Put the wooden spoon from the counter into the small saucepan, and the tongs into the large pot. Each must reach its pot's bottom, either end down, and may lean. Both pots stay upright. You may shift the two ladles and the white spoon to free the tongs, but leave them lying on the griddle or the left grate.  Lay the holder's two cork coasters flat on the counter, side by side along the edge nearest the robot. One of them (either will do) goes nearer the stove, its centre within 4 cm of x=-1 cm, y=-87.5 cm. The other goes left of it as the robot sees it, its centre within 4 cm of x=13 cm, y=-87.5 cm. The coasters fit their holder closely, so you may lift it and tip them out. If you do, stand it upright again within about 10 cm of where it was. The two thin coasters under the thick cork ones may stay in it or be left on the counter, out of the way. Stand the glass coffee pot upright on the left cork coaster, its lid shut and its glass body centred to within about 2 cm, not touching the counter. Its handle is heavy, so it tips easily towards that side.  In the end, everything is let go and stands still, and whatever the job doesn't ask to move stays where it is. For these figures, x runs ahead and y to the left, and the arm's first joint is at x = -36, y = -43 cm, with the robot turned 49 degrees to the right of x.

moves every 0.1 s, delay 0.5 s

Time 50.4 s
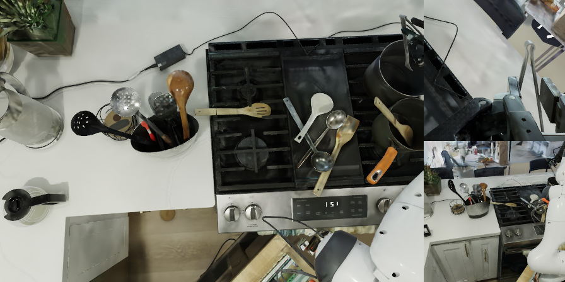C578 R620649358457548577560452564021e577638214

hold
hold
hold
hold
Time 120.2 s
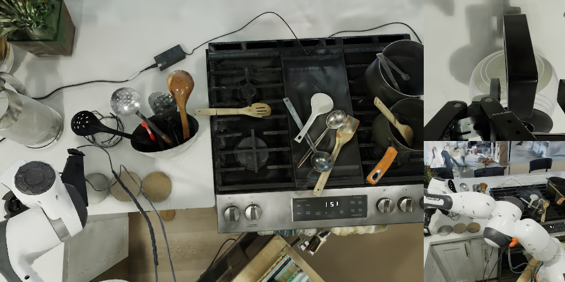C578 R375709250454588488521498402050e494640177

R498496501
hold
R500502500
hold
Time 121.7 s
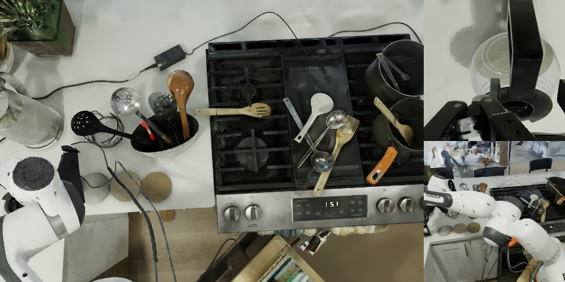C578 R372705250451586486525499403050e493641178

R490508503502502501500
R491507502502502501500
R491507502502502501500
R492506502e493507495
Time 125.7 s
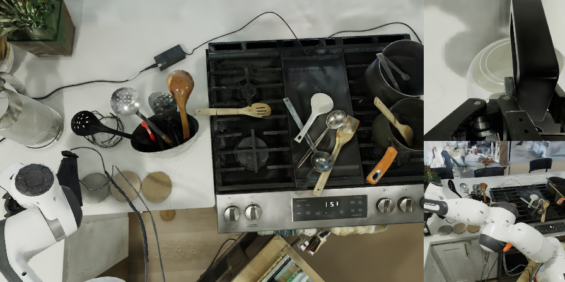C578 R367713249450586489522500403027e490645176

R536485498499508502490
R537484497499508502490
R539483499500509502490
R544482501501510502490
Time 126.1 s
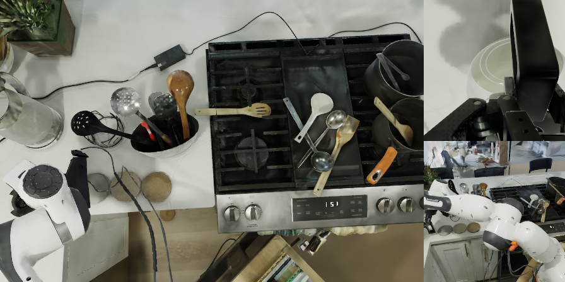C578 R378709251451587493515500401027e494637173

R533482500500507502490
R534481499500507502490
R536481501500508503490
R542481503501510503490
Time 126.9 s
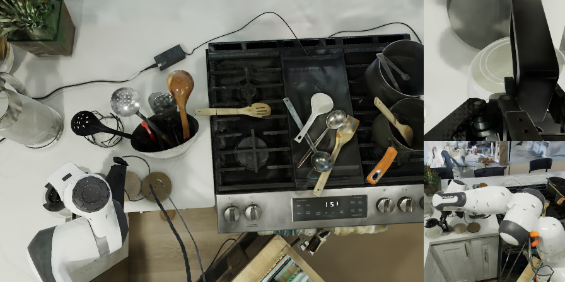C578 R402710253451587501498500400027e510622166

R528479504500507504490
R530479503500508504490
R533479505500509504490
R535479507501510504490
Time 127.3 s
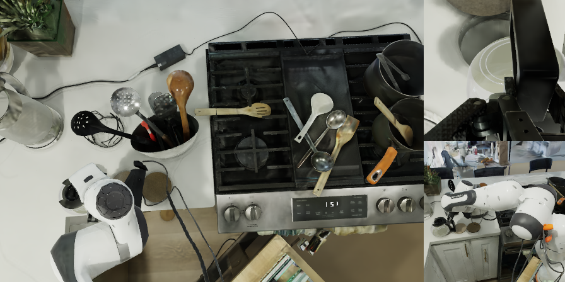C578 R414710253452587505489500401027e520617166

R526479506500508505490
R522480506500505506490
R519481508501504505490
R518483512502504504490e536499511
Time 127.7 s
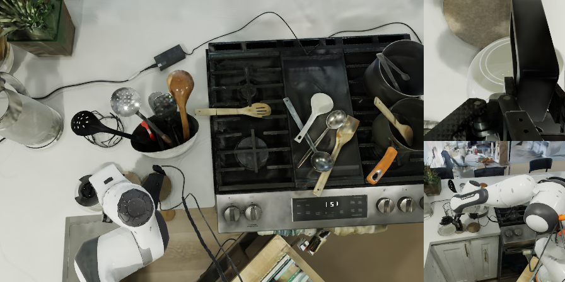C578 R425710254454588510481501402027e532613168

R517484514502503504490e531500509
R513483514502503504490
R509482513502503504490
R507483514503503503490
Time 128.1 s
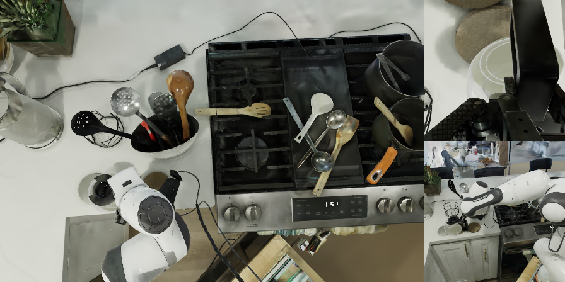C578 R434710253453588511476499403027e544611172

R507483516503503503490
R507483517503503502490
R508484518503503502490
R506483518504503502490
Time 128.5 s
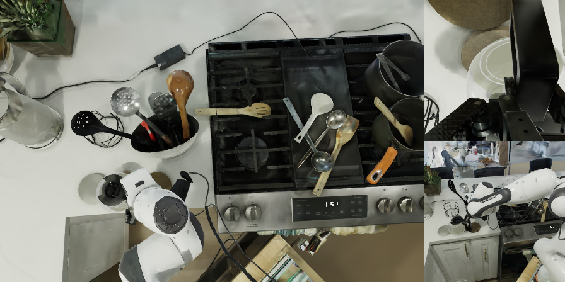C578 R440711253452587511475498403027e551611174

R503483517504503502490
R501483517504503501490
R499483516503503501490
R499483517503503501490
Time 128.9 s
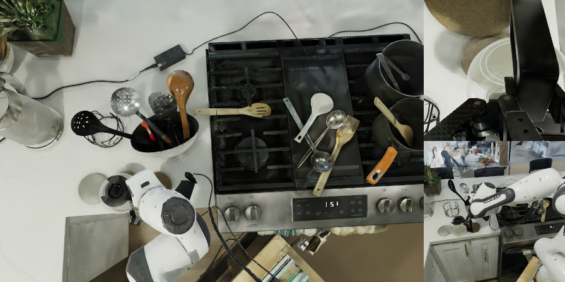C578 R442711253452587510474497403027e555611175

R499483517503503501490
R498483516503503501490
R498486512503502501490
R498491507
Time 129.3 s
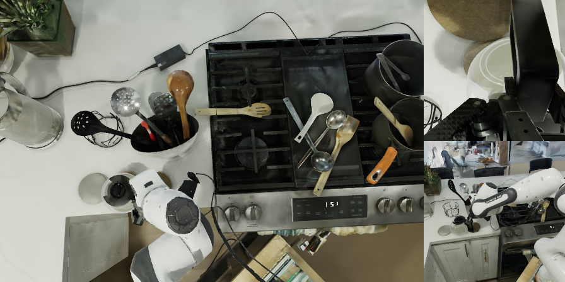C578 R443712253451587511474497403027e556611175

R499497503
hold
hold
hold
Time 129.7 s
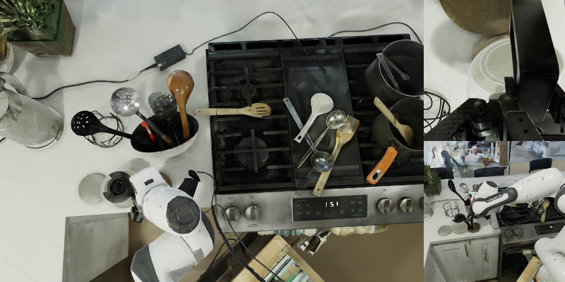C578 R443708256451586514472499404027e557611175

hold
hold
hold
hold
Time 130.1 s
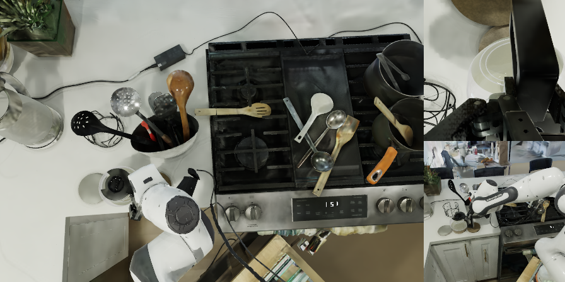C578 R443707257451586515472500404027e556611174

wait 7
R498503500
R496506501
R495509501
R494509501
R494510500
R495510500
R496509500
R497506500
R497503500
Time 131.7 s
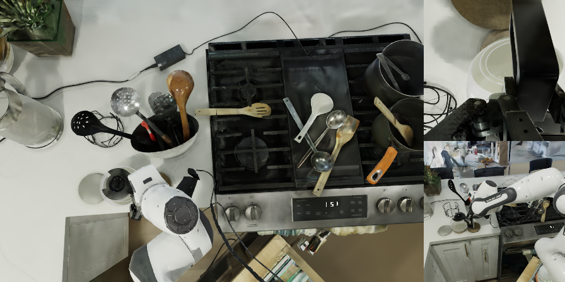C578 R443709257452586516471501404027e555611174

R497501499499499501529
R497501499499499501529
R497501499499499501529
R498502499499499501521
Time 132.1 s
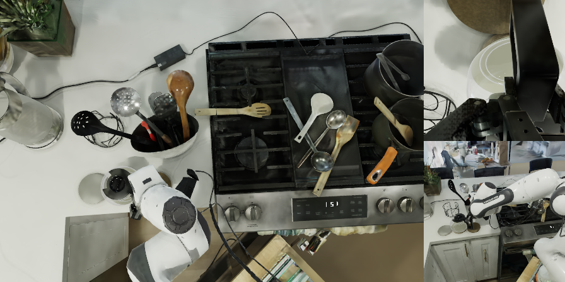C578 R442711257452586516470501404027e552611174

R499502499499499500512
hold
hold
hold
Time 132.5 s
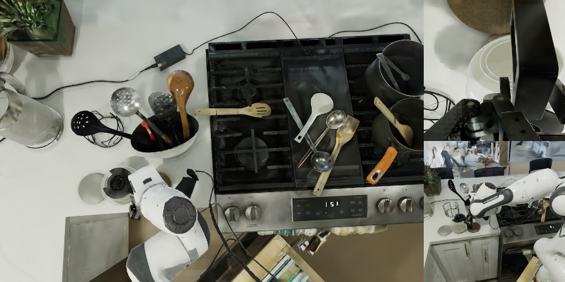C578 R442711257451586516471501404044e552611175

hold
hold
hold
hold
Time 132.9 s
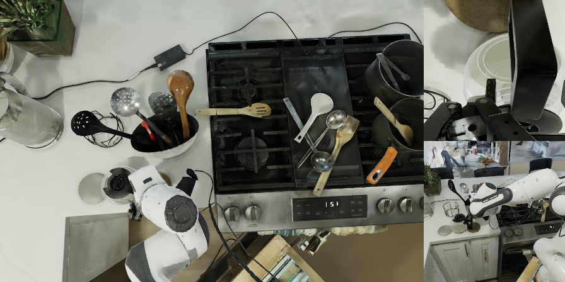C578 R442711257450585515471500404056e552611175

hold
hold
hold
hold
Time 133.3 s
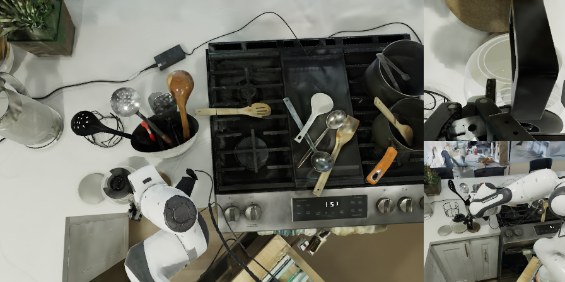C578 R442712257451586515471500404056e551611175

hold
R508486498
R516471495
R525456492500500500510
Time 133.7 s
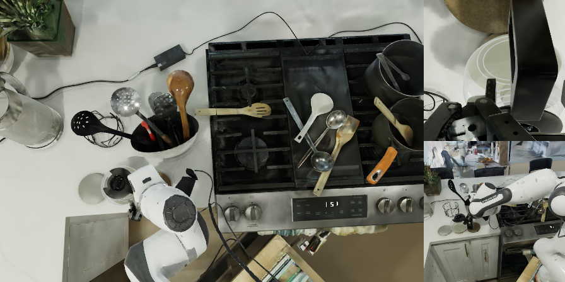C578 R442712257451586514472500404056e551611174

R531445489500500502510
R535437487500500503526
R538434485500501503519
R529451487501501503517
R519469490501501502508
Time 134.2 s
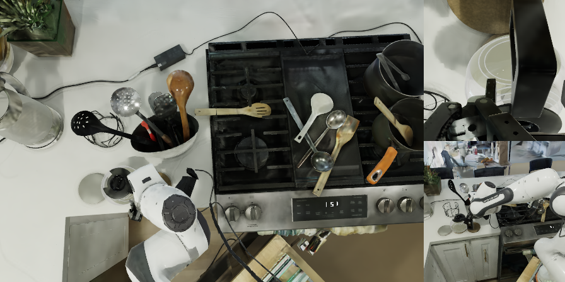C578 R444708257453587514472501404058e556611174

R510486492
R506497494
R504500495503501499500
R505500497503501499500
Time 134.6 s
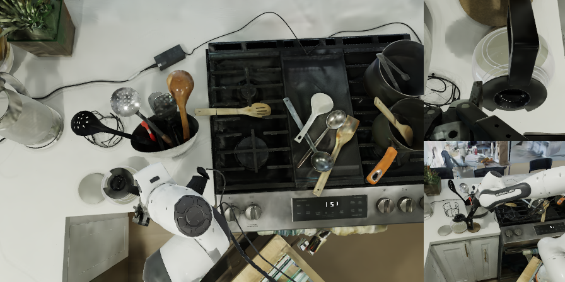C578 R453692255451586513472499404085e570612171

R504498498
R503497499
R502496500
R501497501
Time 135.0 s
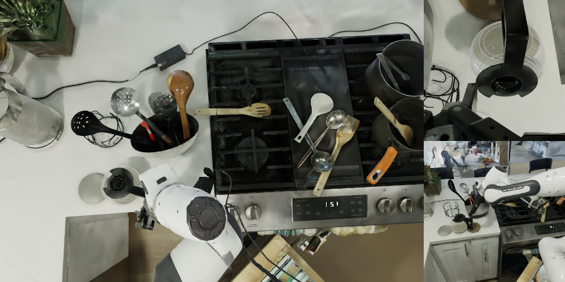C578 R454689254450586512473498404085e575613170

hold
hold
hold
hold
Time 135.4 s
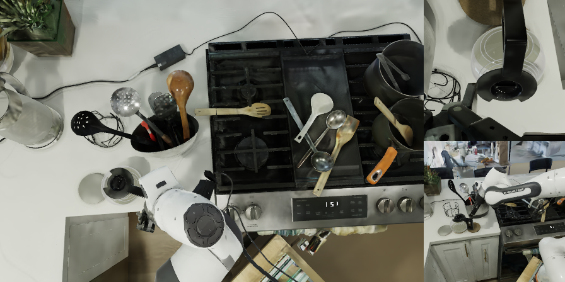C578 R455689253451586514472500404085e576613169

hold
hold
hold
hold
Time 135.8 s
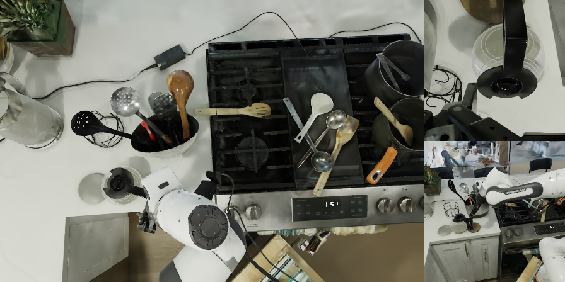C578 R456688253450586514472500404085e578613168

hold
hold
hold
hold
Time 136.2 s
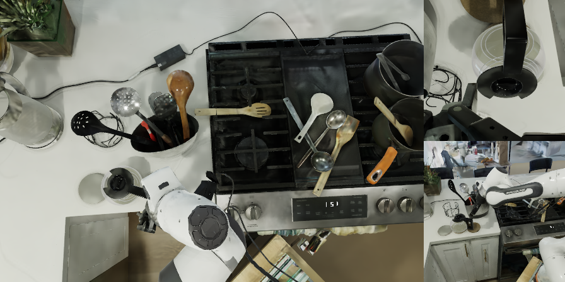C578 R456688253450586514472500404085e578613168

hold
hold
hold
hold
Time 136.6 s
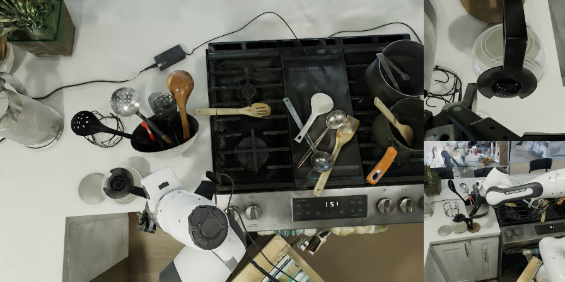C578 R456688253450586514472500404085e577613168

hold
hold
hold
hold
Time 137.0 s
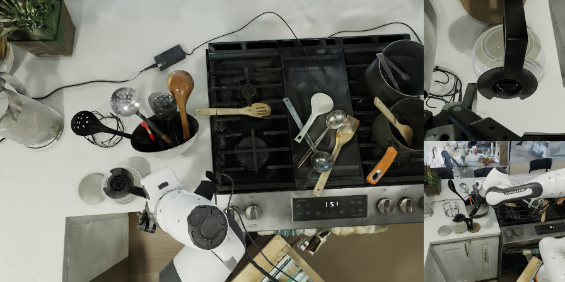C578 R455689253451586514472500404085e577613169

done
